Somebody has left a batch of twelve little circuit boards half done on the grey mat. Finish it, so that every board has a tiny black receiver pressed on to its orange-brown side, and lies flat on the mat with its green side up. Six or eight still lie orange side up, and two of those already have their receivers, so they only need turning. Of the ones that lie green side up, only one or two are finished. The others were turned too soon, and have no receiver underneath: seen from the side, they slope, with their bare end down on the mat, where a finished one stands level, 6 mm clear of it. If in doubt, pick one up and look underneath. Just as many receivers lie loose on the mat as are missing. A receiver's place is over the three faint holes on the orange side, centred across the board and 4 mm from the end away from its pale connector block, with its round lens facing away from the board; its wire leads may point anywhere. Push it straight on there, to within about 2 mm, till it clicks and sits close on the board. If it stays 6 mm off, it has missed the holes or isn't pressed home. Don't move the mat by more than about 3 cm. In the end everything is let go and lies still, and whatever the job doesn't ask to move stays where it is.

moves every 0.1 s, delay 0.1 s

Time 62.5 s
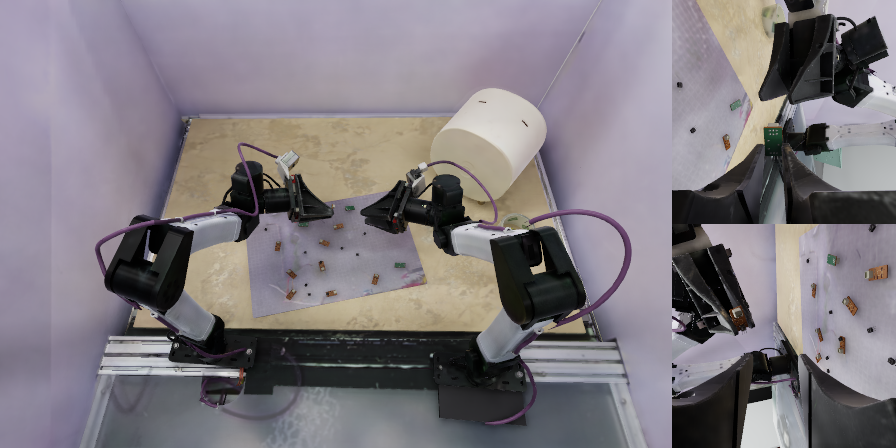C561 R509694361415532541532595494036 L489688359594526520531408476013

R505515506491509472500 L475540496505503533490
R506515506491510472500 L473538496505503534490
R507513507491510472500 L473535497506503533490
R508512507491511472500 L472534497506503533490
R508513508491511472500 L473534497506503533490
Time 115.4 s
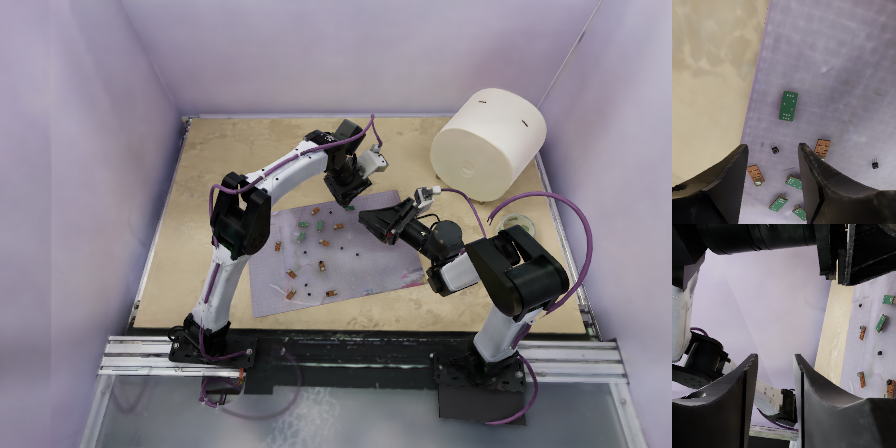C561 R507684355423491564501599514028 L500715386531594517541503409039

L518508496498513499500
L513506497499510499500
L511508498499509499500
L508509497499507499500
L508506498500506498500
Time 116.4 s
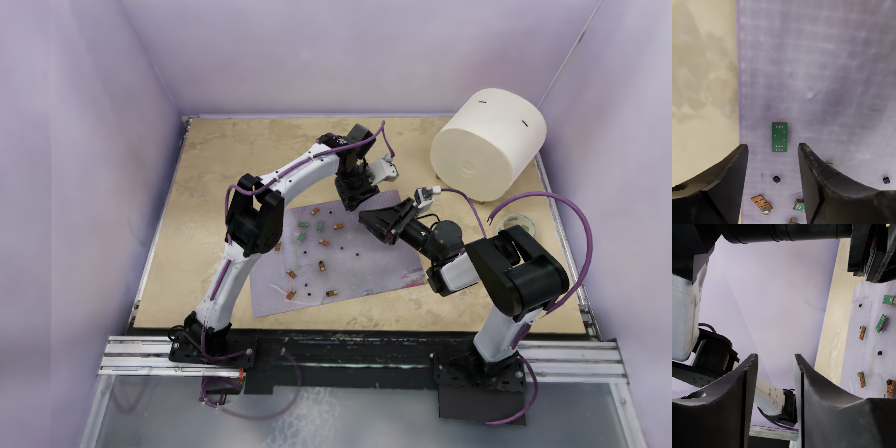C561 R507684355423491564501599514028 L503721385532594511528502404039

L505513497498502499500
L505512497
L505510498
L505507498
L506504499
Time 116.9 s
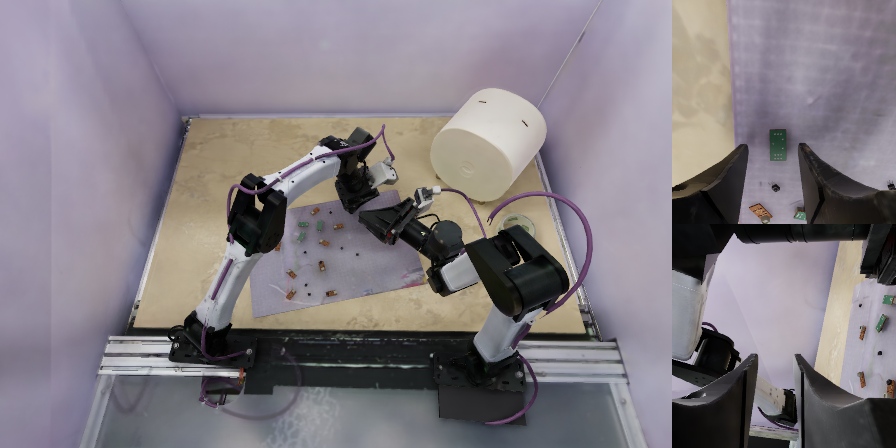C561 R507684355423491564501599514028 L503724385531595509527501404039

L506503499500501497500
L506503499
L506503499
L504502499
L503501499
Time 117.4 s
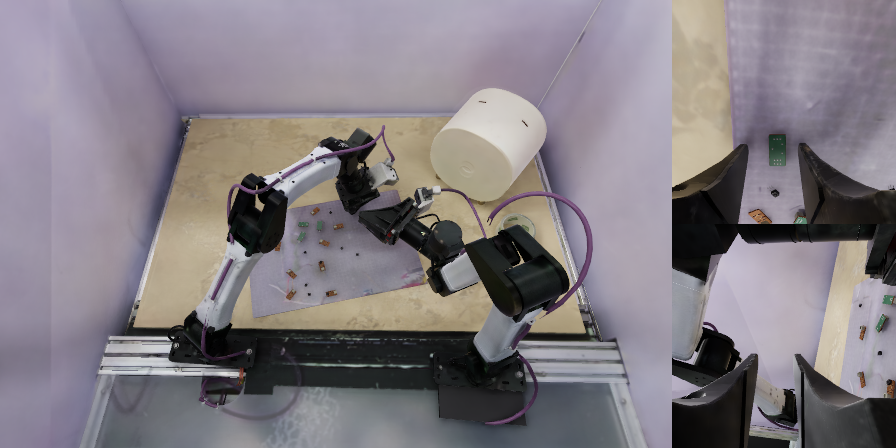C561 R507684355423491564501599514028 L504725385532594509527500404039

L502501499
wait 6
L500499500
L500500500
L500501500
L500502499
L500502499
L500502499
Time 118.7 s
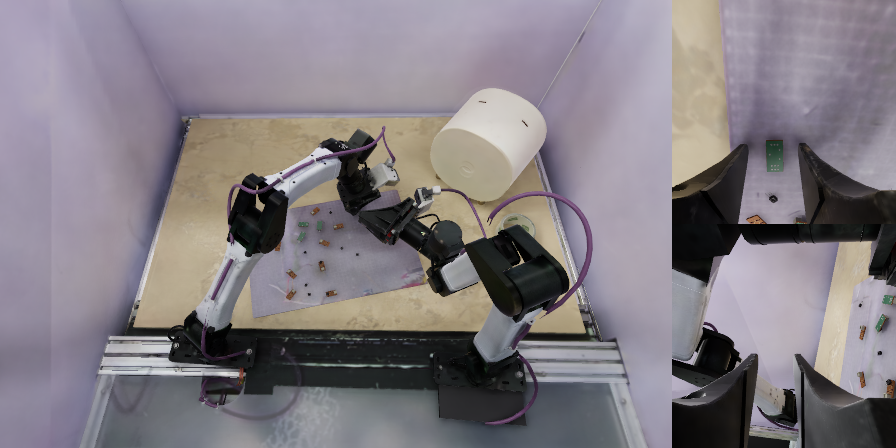C561 R507684355423491564501599514028 L505725385533594509527500404039

hold
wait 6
R500500500500500500526 L499502499499501501460
R500500500500500500526 L500502499499501501460
R500500500500500500519 L499502499499500501473
L499502499499500501488
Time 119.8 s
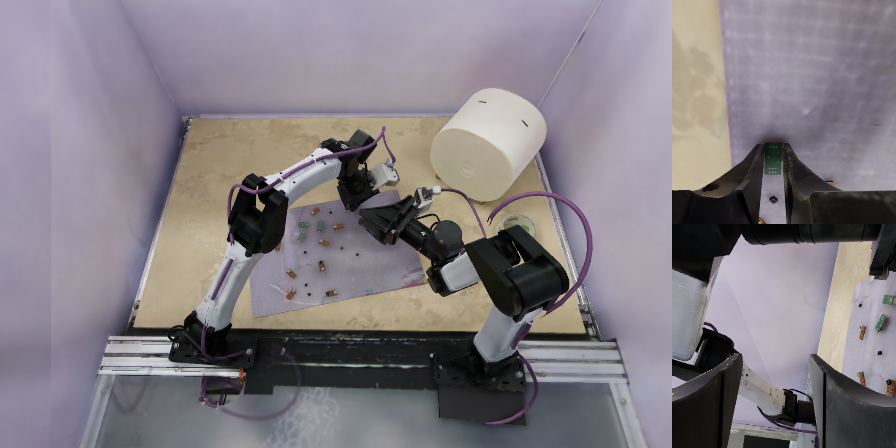C561 R507684355423491564501599514053 L505725385533594509526500403013

L499501499499500501488
L499501499499500501488
hold
hold
hold
hold
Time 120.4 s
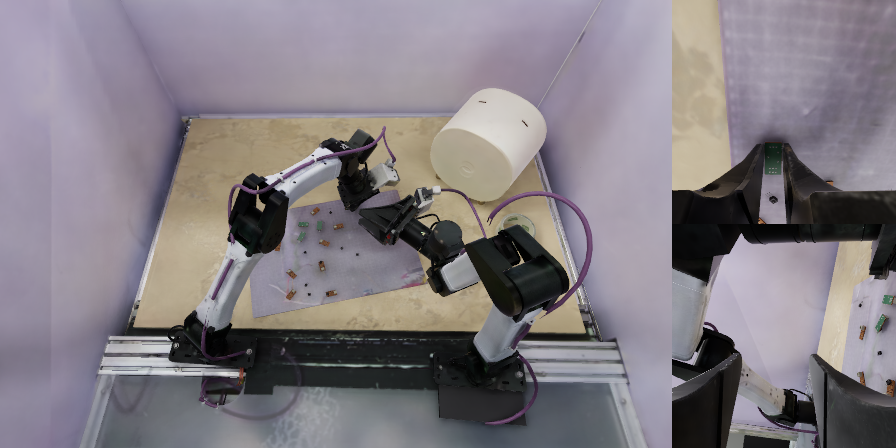C561 R507684355423491564501599514054 L505725385533594508526499403013

L499500499
R500500499500499500500 L499497499
R501500499 L499493499
R501500499500498499500 L499487500
R501500499500497499500 L500481501
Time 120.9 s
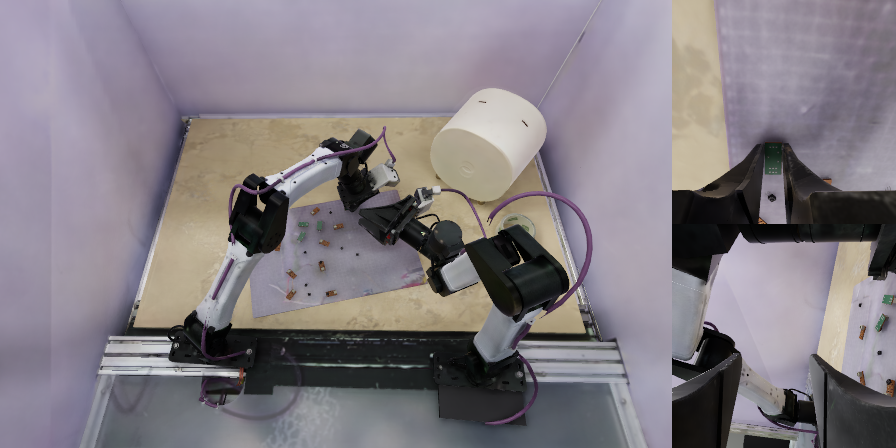C561 R507684355423491564501599514054 L505725384532595507526498403013

R501500499500496499500 L501475502501499497490
R501499499500496499500 L501473502501499496490
R500498499500496499500 L500473499499497494490
R500497499501496500500 L501468499498495490490
R500495500501496500500 L502465498497491485490
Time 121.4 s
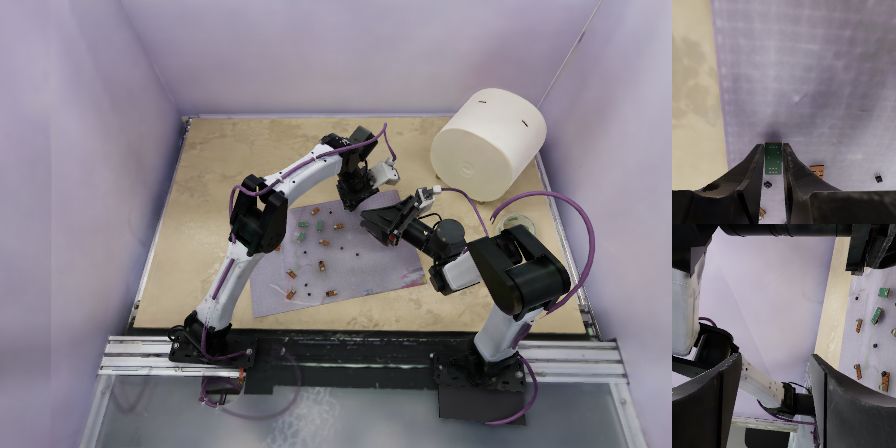C561 R508686354421494561502599512054 L505722382532595504526495403013

R500494500502496500500 L502461497496488481490
R500494501502496500500 L499456497495485477490
R499493502502496500500 L501450501496483473490
R499493502502496500500 L504448501496482471490
R499493502502496500500 L506450500496481469490
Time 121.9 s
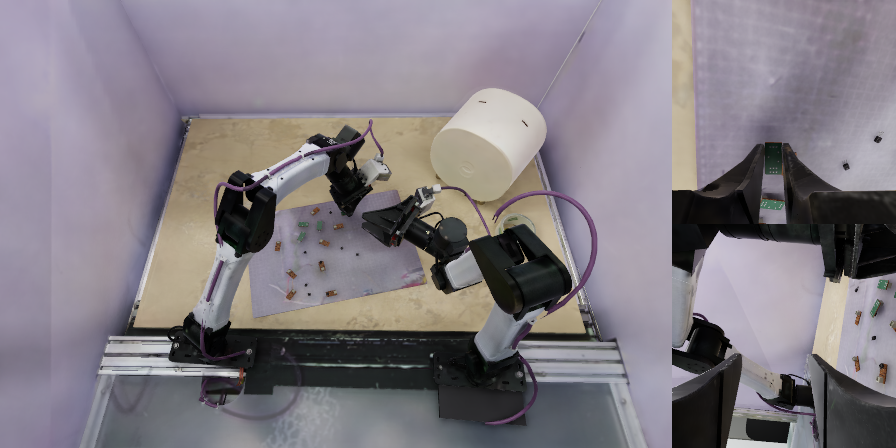C561 R509686354418494557502599512054 L502718377546589497537478410013

R500494502502496500500 L508452499495482469490
R500494502502496500500 L508453499495482469490
R500494502502497500500 L508452501495482468490
R499495502502496500500 L508451501495482468490
R499495502501496500500 L507450500495482468490
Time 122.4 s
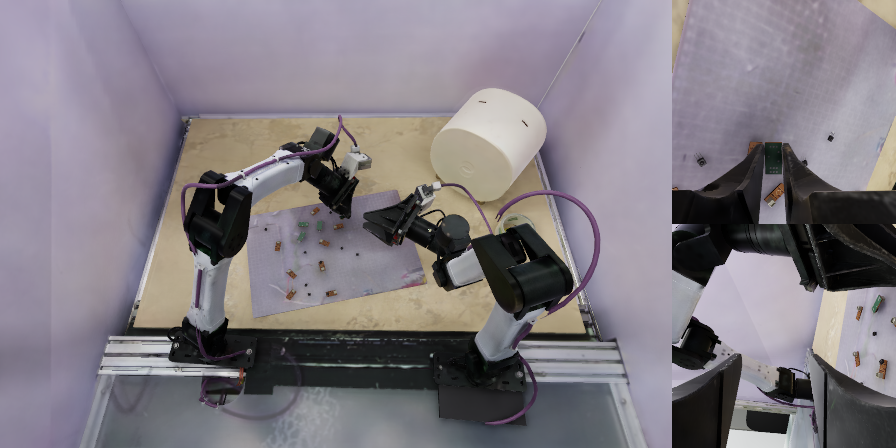C561 R509686353416494554502599513054 L501713372567574499548455425013

R500495503501496500500 L507449501496482468490
R500496503501497500500 L506448500496482468490
R500497502501497500500 L506448500496483468490
R500499501500496500500 L505447501497483467490
R500499501500496500500 L504447501497483467490
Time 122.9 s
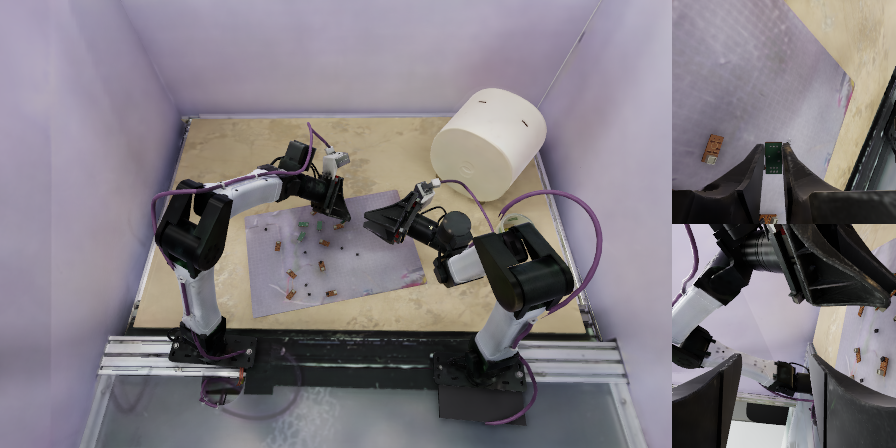C561 R509685353414494551501599514054 L500707367584554507548432444013

R501498501500496500500 L503447500497483468490
R501498501500497500500 L502445500498483468490
R500498501500497500500 L502444500499483468490
R500498501500497500500 L500443499499483468490
R500498501500496500500 L499443499499482468490
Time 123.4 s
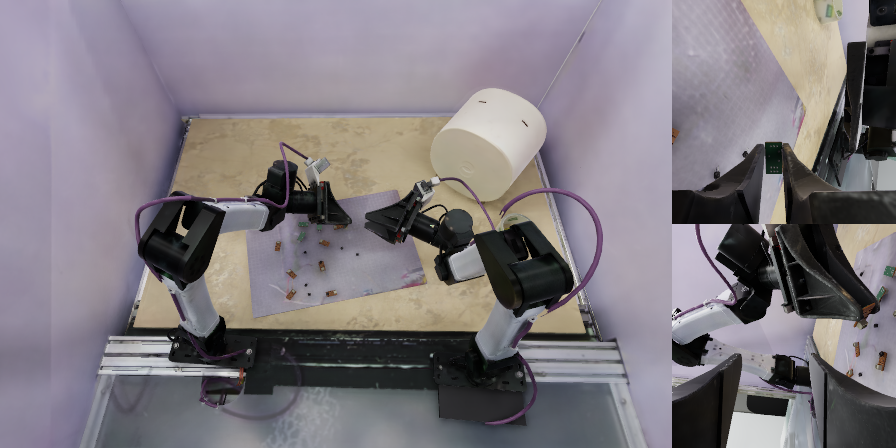C561 R510685353412494547501599514054 L501703362592533519538414466013

R501498501500496499500 L498442499500481468490
R501498501500497499500 L497442499500480469490
R500499500499497499500 L497441498501480469490
R498499500 L499442497502482470490
R497498501501497500500 L499443497502483471490
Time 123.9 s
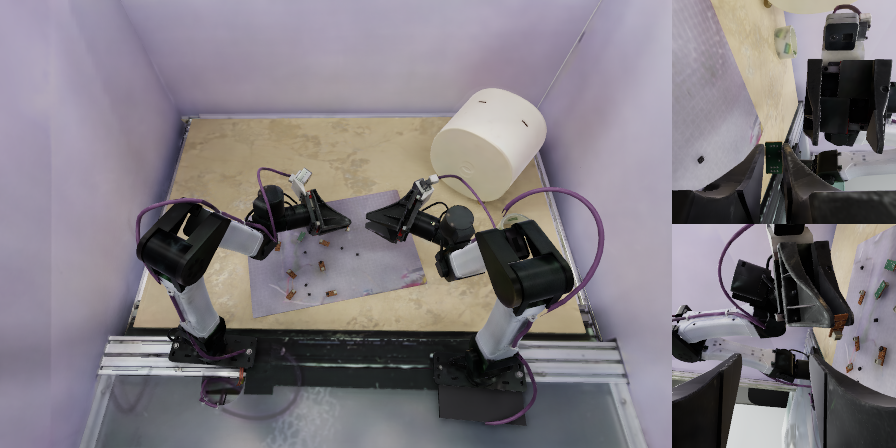C561 R510685353410496544501599513054 L500697358593514535520403485012

R494497501 L498448499503484475490
R492497501 L497455500503486478490
R490498501 L496463502503488482490
R489498502 L496468503504491486490
R488499502 L495474504504492489490
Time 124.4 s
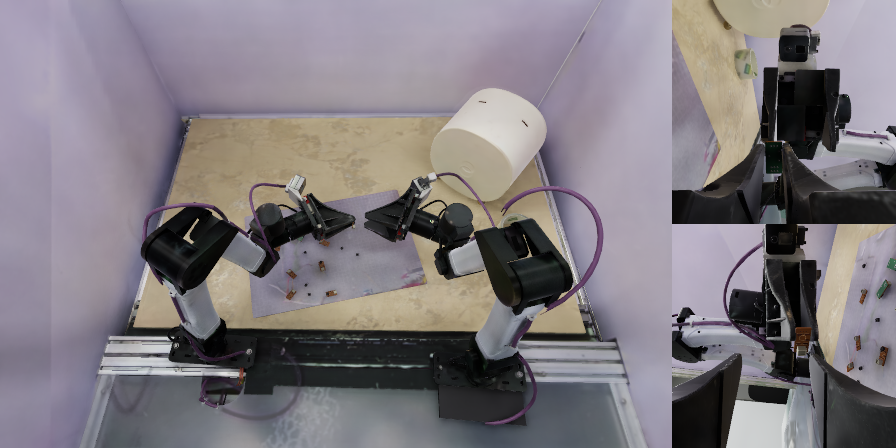C561 R509685353409495542501599514054 L502689356589499545505401489013

R489499502 L494479503504494491490
R490499504 L494482502504495493490
R492499504 L494484501504496494490
R493499505 L494484500504496494490
R495499505 L494484500504497494490
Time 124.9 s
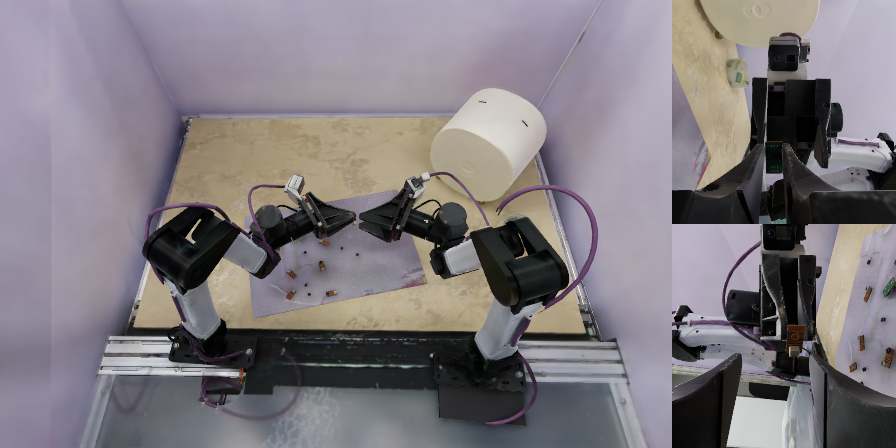C561 R506685353409495540501599514054 L502688357588497548502401489013

R496499504 L495484499504497495490
R496499504 L497484500505498495490
R497499503 L498487500504499496490
R497499503 L499489499504500497490
R499499502 L500493499
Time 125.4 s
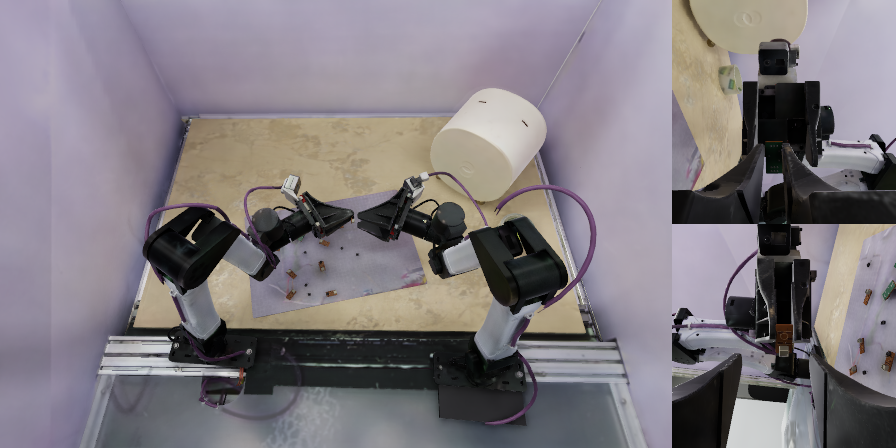C561 R505685353409495542501599514054 L501685357586491550498401486013

L500497499
hold
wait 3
R499500499
hold
R497500499
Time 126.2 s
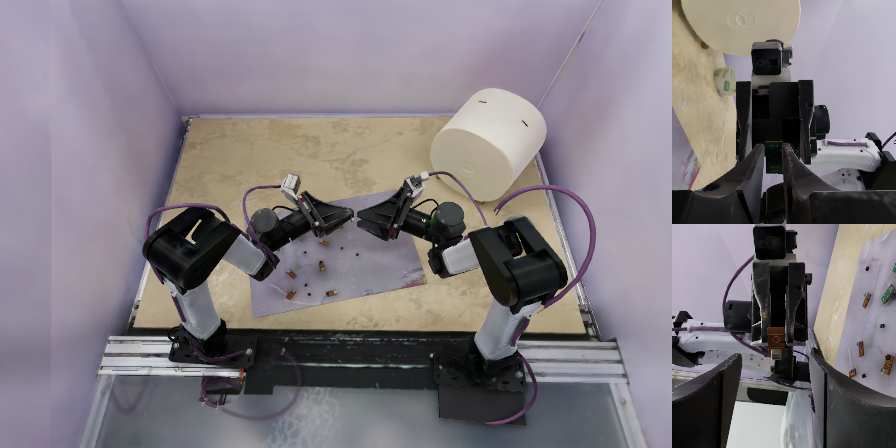C561 R505685354410495542501599514054 L501684357586490550497401485013

R495500500500499500500
R493501500
R491501500
R493502500500500499500
R495501501
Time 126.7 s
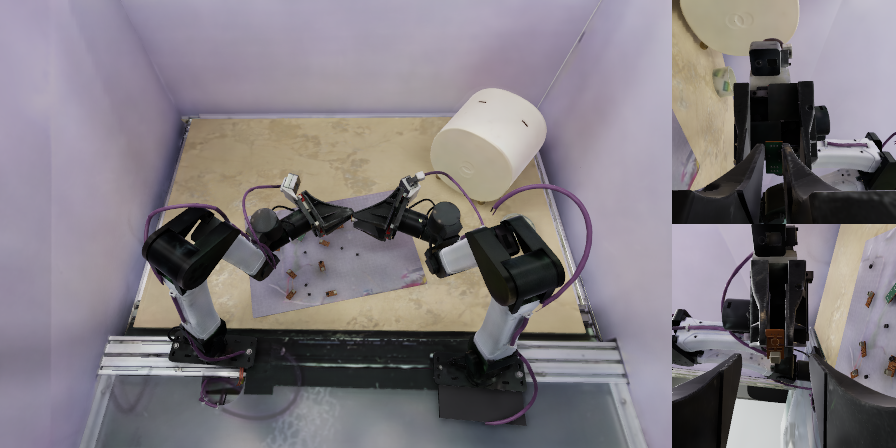C561 R502685353409495541501599514054 L501683357586490550497401485013

R496501502
R498500502
R498500501
hold
hold
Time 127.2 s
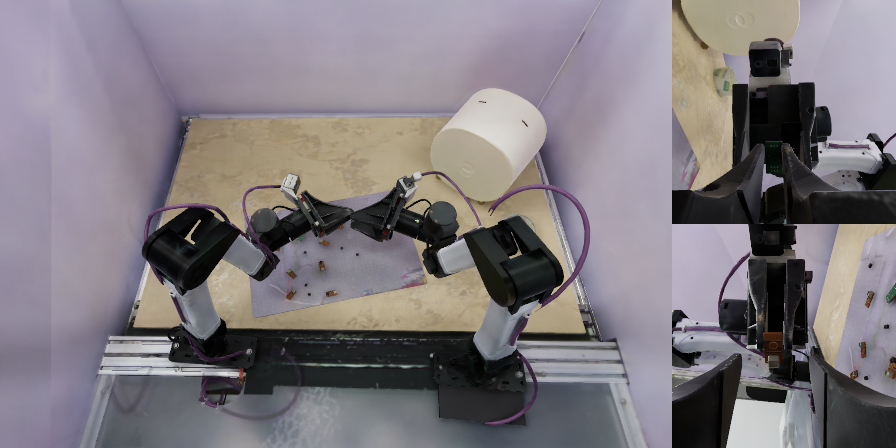C561 R501685353409496541502599514054 L501684357586490550497401485013

hold
hold
R500500501500499500460
R500500501500499500460
R500500500500499500460
R500501499500499500484
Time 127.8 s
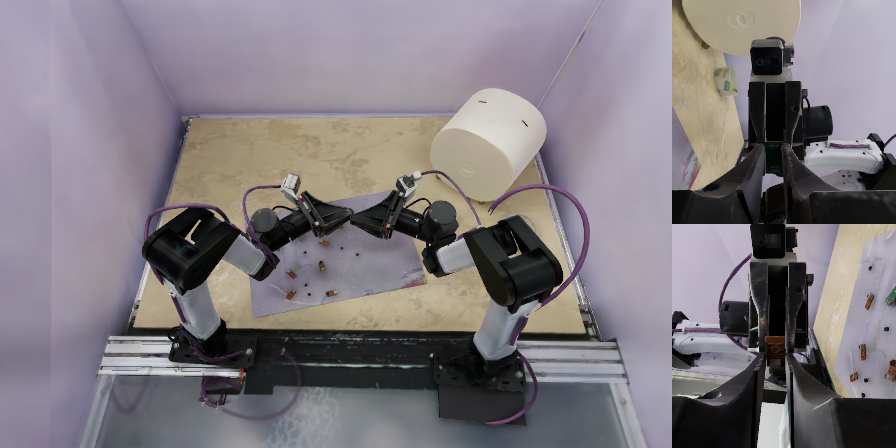C561 R501685354409496541502599515013 L501684357586491550498401485013

R501501499500499500489
R501501499500500500489
R500500499500500500489
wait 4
L500499500500500500516
L500499500500500500516
L500499500500500500514
hold
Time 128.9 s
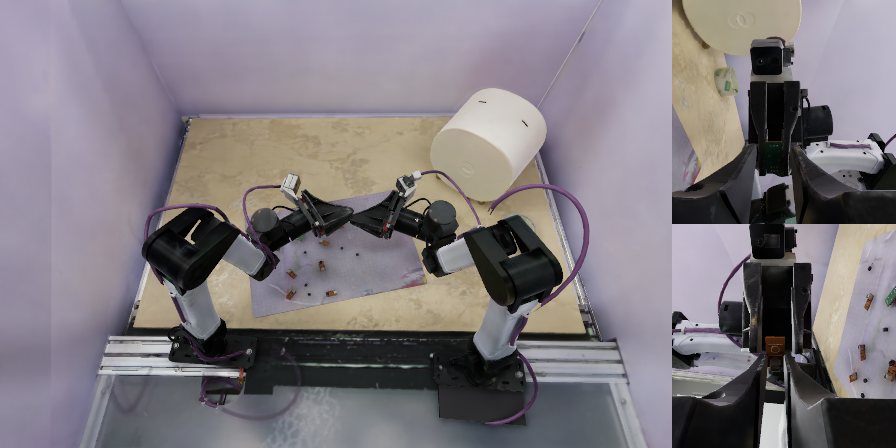C561 R501685354409496541502599515013 L501684357586490550498401485027

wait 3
R501500499
R502500499 L499500500
R504501499 L496500500
R506501498499500499490 L493500499499500501500
R509503496499500497490 L489501497498500503500
R512505494498501494490 L484502497497500506500
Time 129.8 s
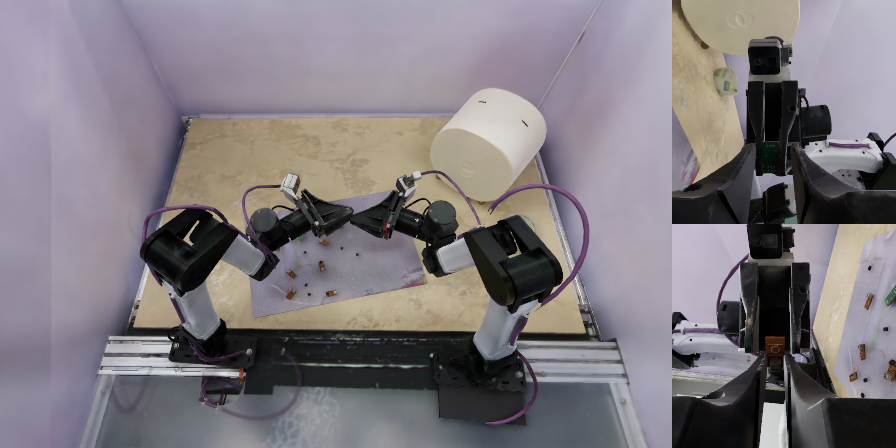C561 R501686353409496541502599514013 L500683356586491550498401485027

R514507492497502490490 L478504498496499510500
R514508491496504486490 L476504500495498514500
R511512488495505482490 L475509499492498520500
R509519487493506478490 L476517498489498525500
R506529486490508474490 L477523499485498529500
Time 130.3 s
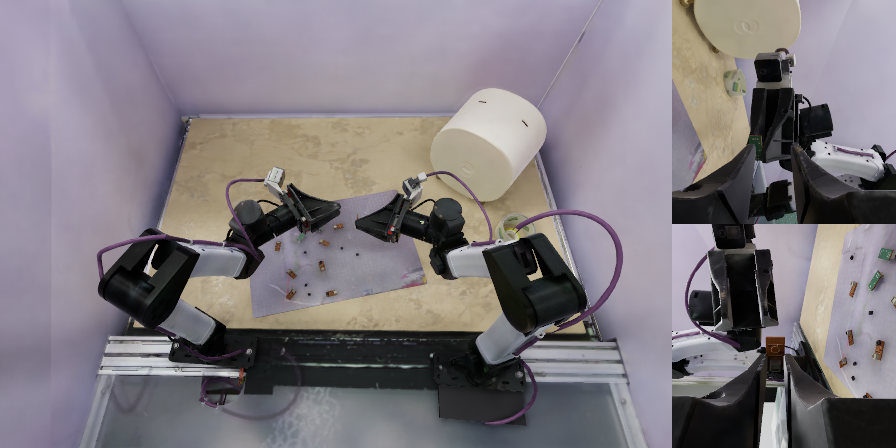C561 R505685350411509544516598512013 L491678356584502554511402486027

R504536485488509471490 L478524502484498531500
R503538484487509470490 L478525503482497532500
R504535487488510469490 L475528501482497533500
R505529490490510469490 L473529500481496533500
R506525491491510469490 L471528499482495534500
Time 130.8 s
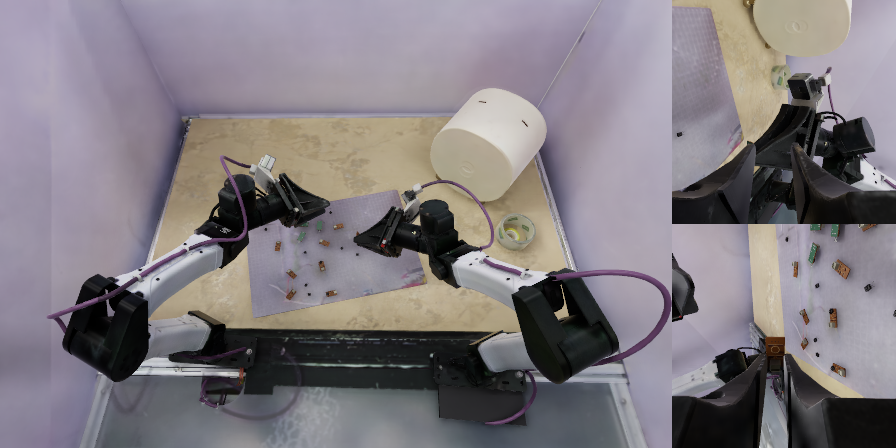C561 R504696343423543547547588496013 L485677357577534554542409497027

R507524490491511469490 L470525499483495533500
R509524490491511469490 L469522498484495533500
R509523490492511469490 L468522498484495533500
R510522490492511469490 L469523499483494534500
R510525491492512469490 L469525498483495534500
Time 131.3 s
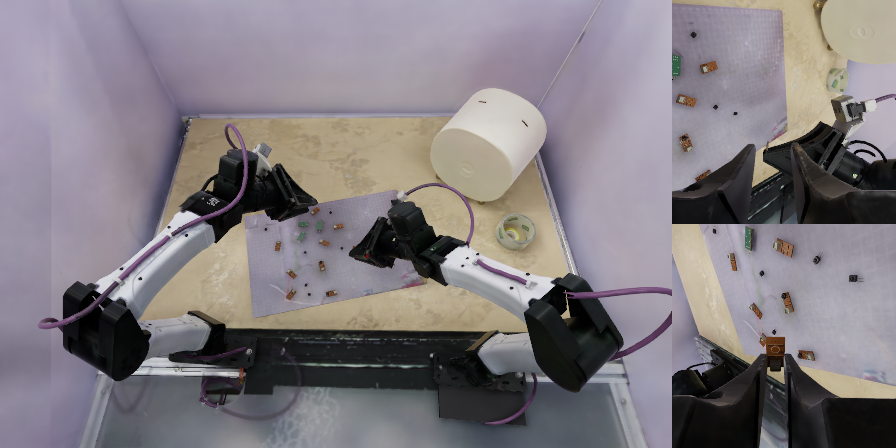C561 R502703338445570546572567485013 L476677359557563553569429510027

R512528490490513469490 L469523497483495534500
R513529490490514469490 L469521496484495534500
R514527491491514470490 L469519496484495534500
R514524492492513471490 L468518496485495533500
R516523493493513472490 L467517495485495533500
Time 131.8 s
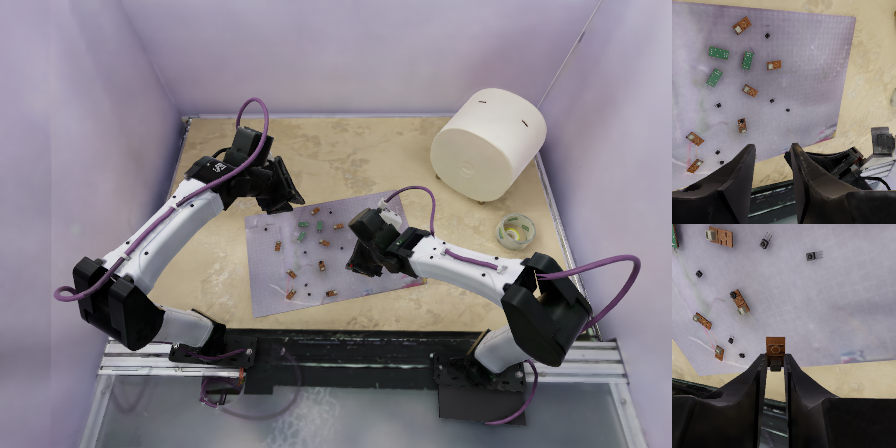C561 R501712333475588540588538472013 L468678360529584545588458522027

R517522495493512474490 L468516495485495532500
R517521496494511475490 L470514495486496530500
R517515497496509481490 L477513495489497523500
R516512498497508484490 L479512494491497520500
R516510498498507486490 L481510494492498517500
